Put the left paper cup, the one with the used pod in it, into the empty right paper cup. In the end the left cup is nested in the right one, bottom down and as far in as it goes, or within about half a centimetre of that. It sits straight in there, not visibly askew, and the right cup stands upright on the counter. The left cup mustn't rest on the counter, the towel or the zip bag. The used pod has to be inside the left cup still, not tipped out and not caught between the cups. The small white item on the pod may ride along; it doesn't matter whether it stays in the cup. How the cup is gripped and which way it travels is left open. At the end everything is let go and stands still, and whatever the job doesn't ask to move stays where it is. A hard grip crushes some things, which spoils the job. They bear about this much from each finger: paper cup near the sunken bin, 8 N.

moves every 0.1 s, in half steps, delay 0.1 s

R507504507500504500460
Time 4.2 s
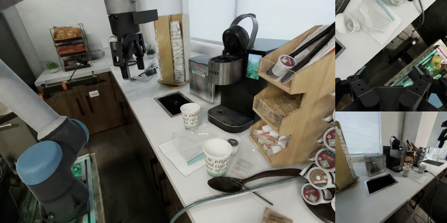C530 R470542379499600501468501405085

R513508514502508498460
R530520531504518497460
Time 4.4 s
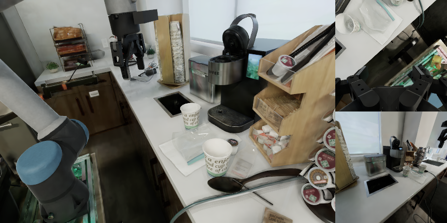C530 R470542379500600501467501406085

R546530548505526495490
R566550569509538492460
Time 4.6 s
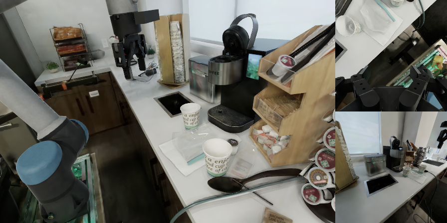C530 R472542380501600502465502407069

R583566586511548492462
R596588602512558490477
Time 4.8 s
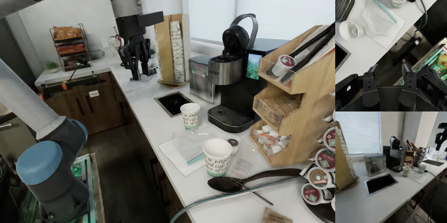C530 R475544384502600503458504409045

R606602612514564489478
R610618618514570487482
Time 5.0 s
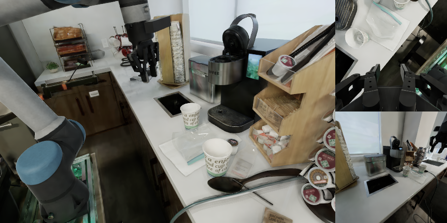C530 R481549389505600505448507415036

R610630618514572487493
R600636611514572487500
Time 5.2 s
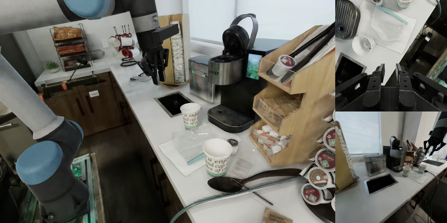C530 R488555396509599507437511423023

R592640603514570487500
R575634584512562490500
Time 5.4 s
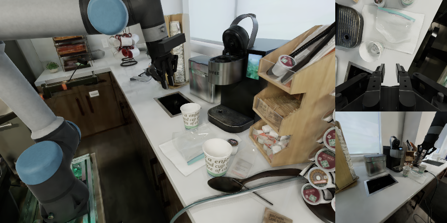C530 R495563403513599508426515434023

R559628566513554492500
R539606546509542494500
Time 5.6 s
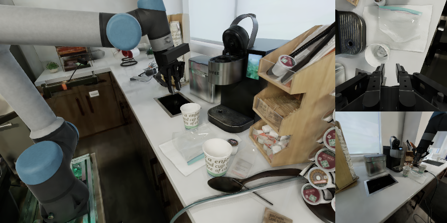C530 R500571408517598509419519445023

R522586529507532495500
R511558516504522497500
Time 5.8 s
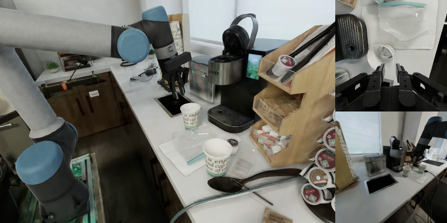C530 R503577411520598509414522454023

R504538509502512500500
R499524504500506500500
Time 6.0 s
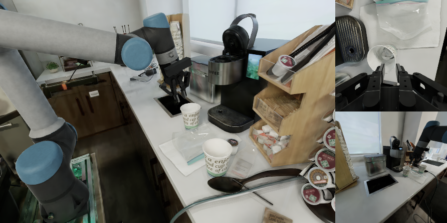C530 R504581413521597509412523458023

R496514503
R496510501
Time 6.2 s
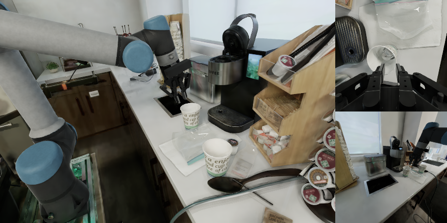C530 R505582413522597509411523460023

R496508501
R496508501
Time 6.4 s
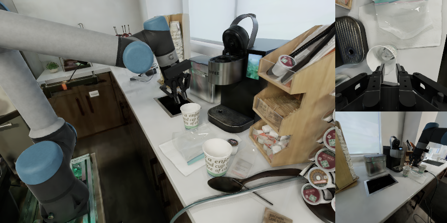C530 R505582413522597509411523460023

R498506500
hold
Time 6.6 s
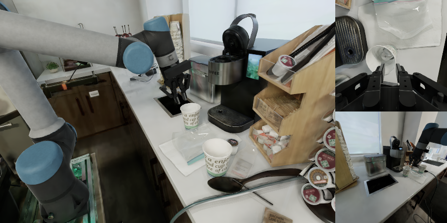C530 R504583413521597509411523460023

hold
hold
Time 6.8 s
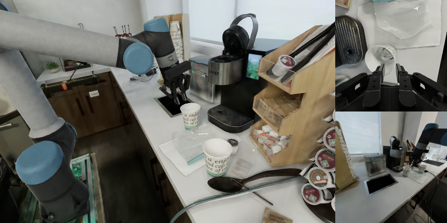C530 R504583413521597509411523460023

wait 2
R500506500
R498514500
R498534502
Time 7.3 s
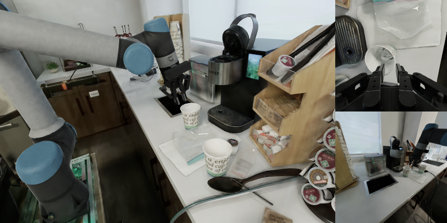C530 R504584413521597509411523460023

R498554502
R501568504
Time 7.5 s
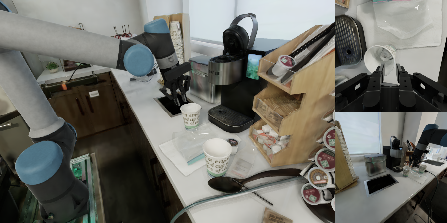C530 R504585413521597509411523460023

R503578504
R503570504
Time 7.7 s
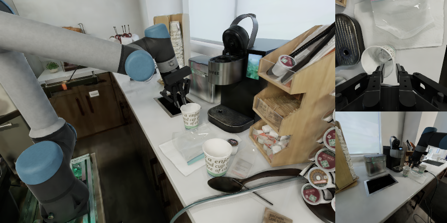C530 R504589413521597509411523460023

R505560503
R502540502500502500483
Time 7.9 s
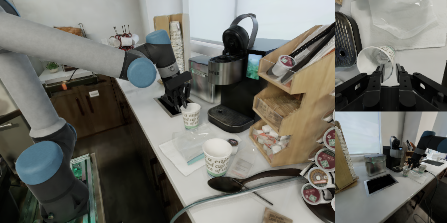C530 R504594413521597509411523460023

R502524502500502500483
R500512500500500500483
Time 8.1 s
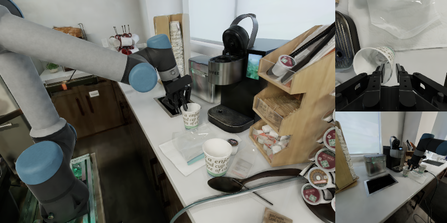C530 R505596414521597509411523460023

R500506500
R500504500500500500491
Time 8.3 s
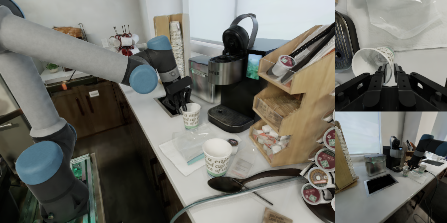C530 R505597414521597509411523460011

hold
hold
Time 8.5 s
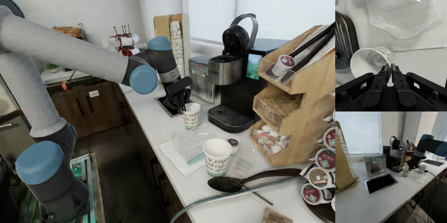C530 R505597414521597509411523460006

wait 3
R507498503
R513496506
R518494509
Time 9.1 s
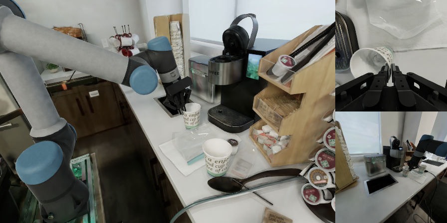C530 R505598414521597509411523460006

R525488512
R524478510
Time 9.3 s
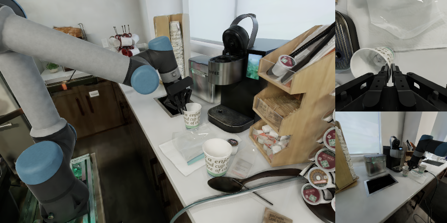C530 R506598414521597509411523460006

R524468510
R521452502
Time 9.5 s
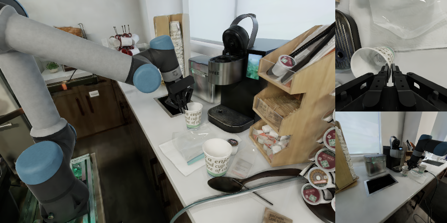C530 R507597415521597509411523460006

R520438496
R515436491
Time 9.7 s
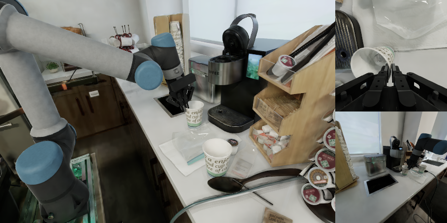C530 R508595415521597509411523460006

R512436486
R508450488
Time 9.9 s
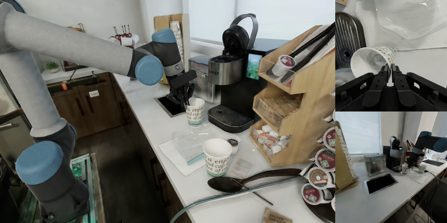C530 R509591415521597509411522460006

R506464491
R505476493
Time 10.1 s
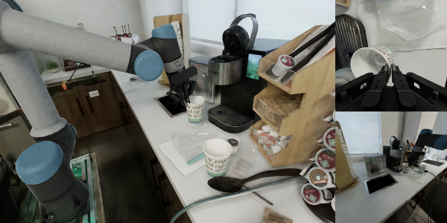C530 R509588414521597508411522460006

R505484495
R503488495
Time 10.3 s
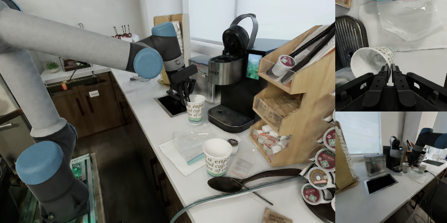C530 R509587414521597508411522460006

R504492497
R502494498
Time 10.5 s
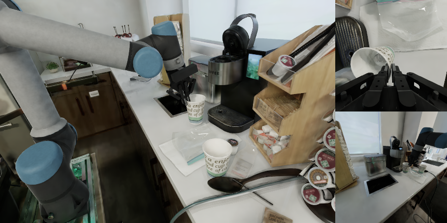C530 R510587414521597509411522460006

hold
hold
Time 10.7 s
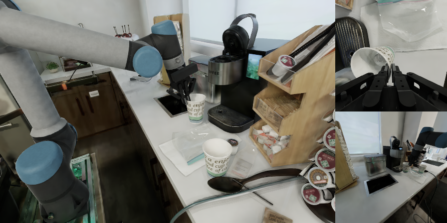C530 R510586413521597509411523460006

hold
hold
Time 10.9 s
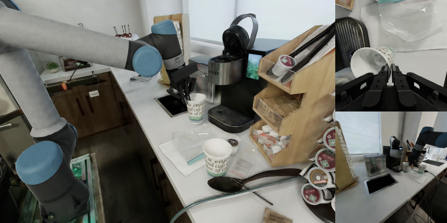C530 R510586413521597509411523460006

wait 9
R501494496
R500484492
R503460473
R504436455502500500500
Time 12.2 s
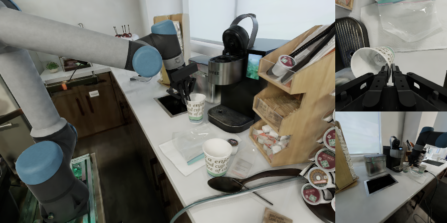C530 R510586413521597509411523460006

R506414424
R508398399
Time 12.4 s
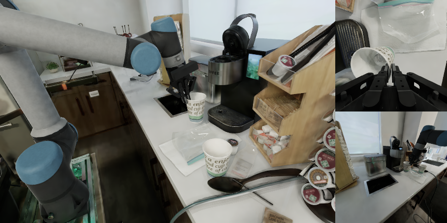C530 R510583411521597509411522460006

R510392366504500497500
R511392339
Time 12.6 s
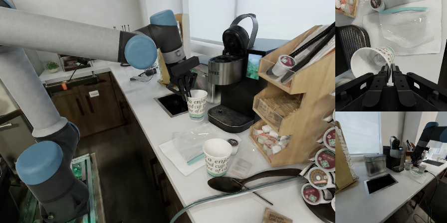C530 R510577405521597509411523460006

R513404319
R512416302503500495500
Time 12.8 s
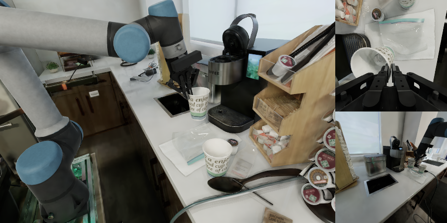C530 R511571396521597510411523461006

R512436300
R512452302
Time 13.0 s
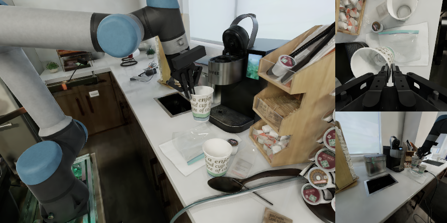C530 R512566385521597510411524461006

R509470321504500497500
R509482340
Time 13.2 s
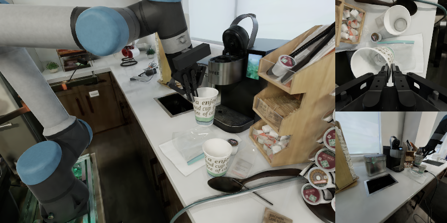C530 R513564373522597511411524461006

R507490375
R504494404
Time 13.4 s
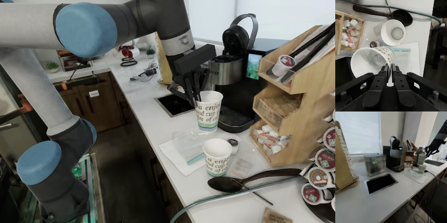C530 R513563363522597512411525461006

R503494438
R501494463
